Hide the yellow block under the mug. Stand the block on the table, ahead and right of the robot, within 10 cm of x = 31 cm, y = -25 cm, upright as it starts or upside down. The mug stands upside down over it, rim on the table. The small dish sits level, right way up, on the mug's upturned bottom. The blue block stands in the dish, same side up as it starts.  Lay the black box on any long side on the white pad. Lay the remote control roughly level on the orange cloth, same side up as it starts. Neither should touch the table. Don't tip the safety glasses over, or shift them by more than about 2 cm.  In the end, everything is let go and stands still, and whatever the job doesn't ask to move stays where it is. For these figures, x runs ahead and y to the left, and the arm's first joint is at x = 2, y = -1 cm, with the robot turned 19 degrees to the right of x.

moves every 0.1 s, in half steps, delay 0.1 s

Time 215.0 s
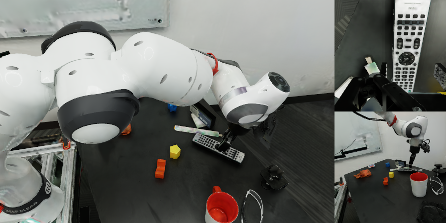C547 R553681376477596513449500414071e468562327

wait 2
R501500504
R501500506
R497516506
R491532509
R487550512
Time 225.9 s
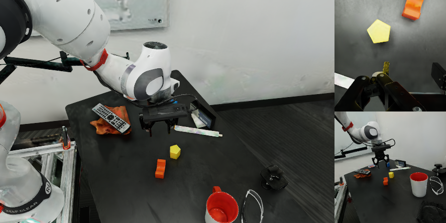C547 R497676381502599484401500485065e431531332

R581520459480528499500
R547516476486518502500
R523512489490510503500
R505508495494506503500
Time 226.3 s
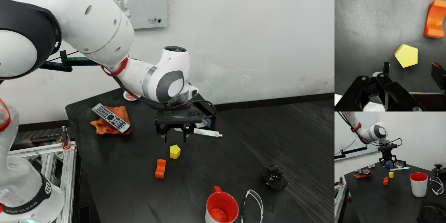C547 R509678375502597477400501498065e440536332

R499504494494504503500
R497502492
R497502490
R499504492
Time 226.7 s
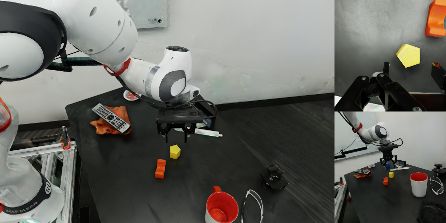C547 R509678375501597475400501500065e441537333

R499504496
R500504498
hold
hold
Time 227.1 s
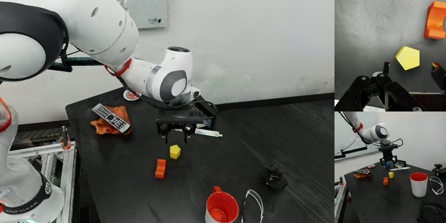C547 R509678375500597474400500500065e441537333

hold
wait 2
R499514494
R499532490500498500500
R498548486
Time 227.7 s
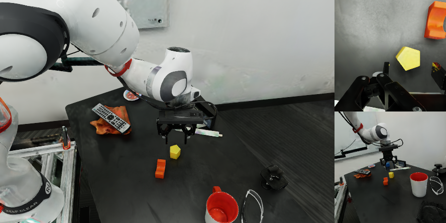C547 R509679374500596473400500500065e442537333

R496560488
R499562492
R499558494506498499500
R500540500506498499500
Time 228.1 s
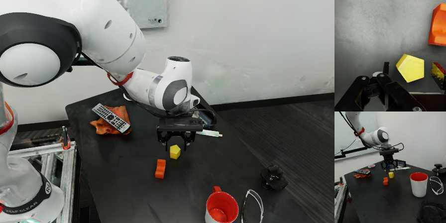C547 R509686371499596472400499500065e446540334

R501522504506498497500
R501508508506498497460
R501500508506500497460
R501500508504500498460
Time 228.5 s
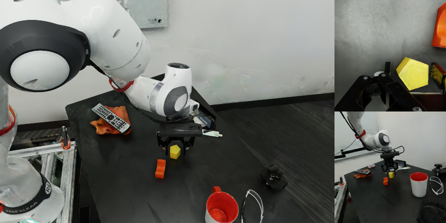C547 R509690370499596472400499499056e449542334

R501500508504500498460
R499500504504500498460
R498500502504500498460
R496500499502500500460
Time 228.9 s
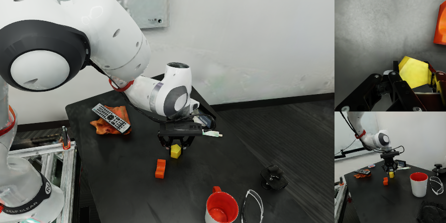C547 R510690372500596474400500499039e448542334

R496500497500500500460
R494484497
R494468497
R494442497
R494420497
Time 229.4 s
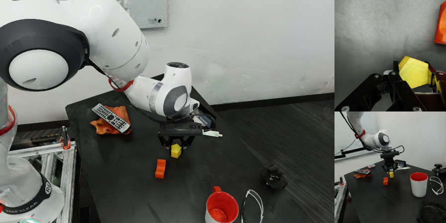C547 R510689372501597474400501499039e448541334

R492416497
R487420494
R485442490499496506490
R483464490499496506490
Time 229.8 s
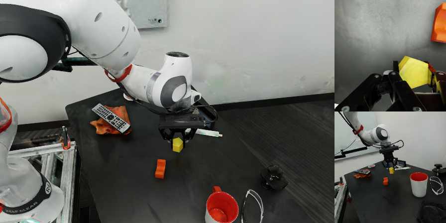C547 R511680373503597475400503500039e442537333

R483480490499498508490
R483488492499498508490
R485490494499498508490
R487488496499498508490
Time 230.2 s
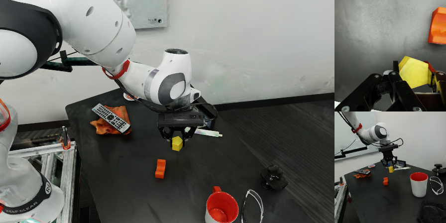C547 R510678372503597475400503500039e440536333

R491488495499498506490
R496488497
R500492498
hold
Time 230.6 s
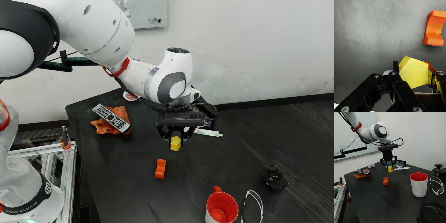C547 R509677371500597474400500499039e439535332

hold
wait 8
R495502478
R490502453
R479502412
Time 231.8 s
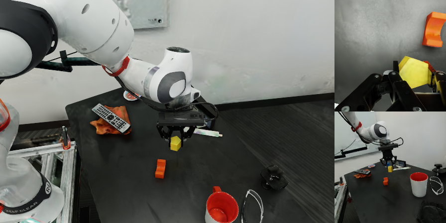C547 R509677370500597474400499499039e438535331

R473498383
R466496363
R463494354503498494490
R459494354503498494490
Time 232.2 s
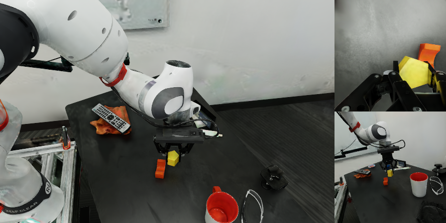C547 R506678354497596473400497500039e435532327

R459494356501498494490
R460496360501496494490
R462500362501496492490
R469514383501496492490
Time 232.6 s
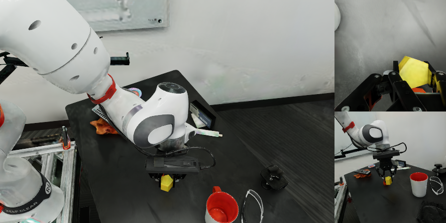C547 R500679331496597474400497502039e428529323

R473528403501496492490
R483544444501494494490
R491558475501494496490
R500558498
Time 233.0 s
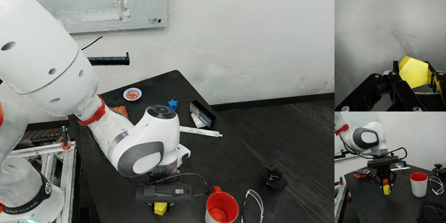C547 R496683316498596473400498500039e427529319

R503556510
R509542511
R515526508503502496490
R517514506503502494490
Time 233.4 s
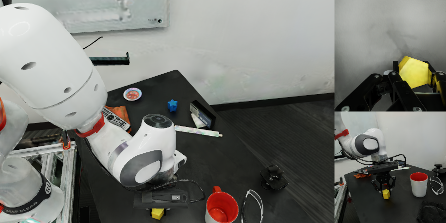C547 R494689315498596474400497499039e432531317

R517508506501502494490
R515508506
R513508506
R511508505
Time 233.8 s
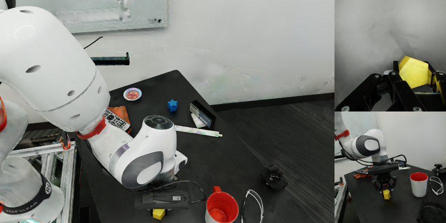C547 R495689316499597474400499500039e433531317

R507506505
R504504503
hold
hold
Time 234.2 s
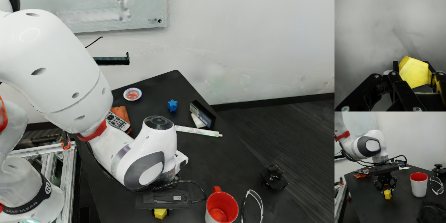C547 R496690316500597474400500500039e434532317

hold
hold
R498500498500500500530
R498500498500500500530
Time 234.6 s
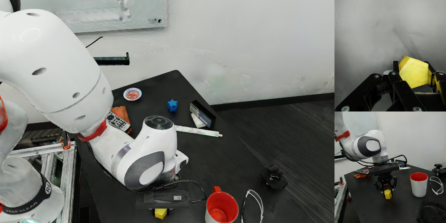C547 R496690316500597474400500500039e434532317

R498500498500500500530
R498500500500500500522
R498472500500500500513
R500446500500500500505
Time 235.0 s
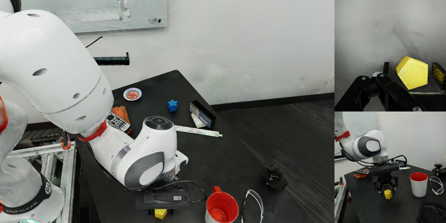C547 R496691316500597474400500500067e434532317

R500408502
R496376502
R509386535484496502480
R521408568472494502480
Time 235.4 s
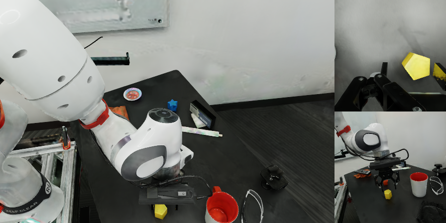C547 R499682317500597475400501502068e428529319

R538444604464496503483
R558470622460500503493
R586490616458500503500
R606504605458502503500
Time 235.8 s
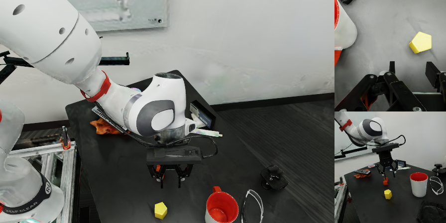C547 R505671332503591459400502498049e426529325

R629520578456504506500
R644530556454506506500
R641548512454506506500
R634564477454506504500
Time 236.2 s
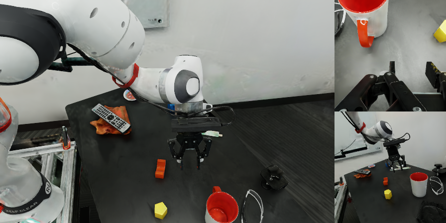C547 R522670344504580440400502496049e444539332

R605564454462506505500
R580556451468506504500
R546530468480506503500
R523508487488504502500
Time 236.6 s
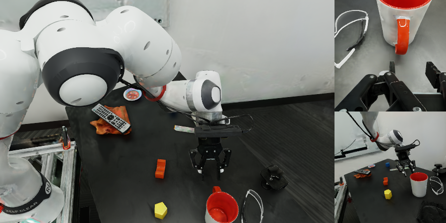C547 R538681337503568426400501497049e460554338

R508490501492504503500
R499482504494504503500
R495482505
R492486503
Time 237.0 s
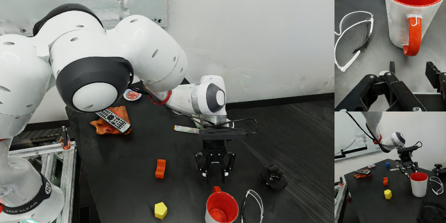C547 R541682336502565424400501498049e463559339

R492492501
R492496501
R492500501
R494502503
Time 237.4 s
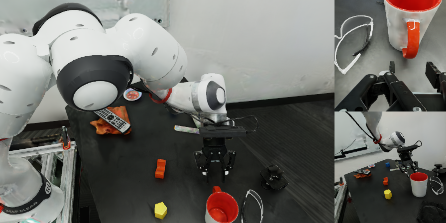C547 R541680336502564423400501499049e463559340

R496502502
hold
hold
hold
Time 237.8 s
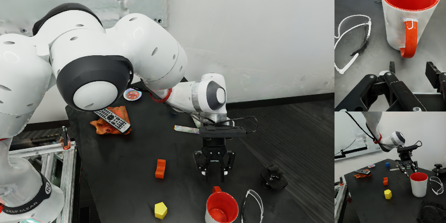C547 R540680336500564423400500500049e463559340

hold
R500514484
R500528468
R500540452
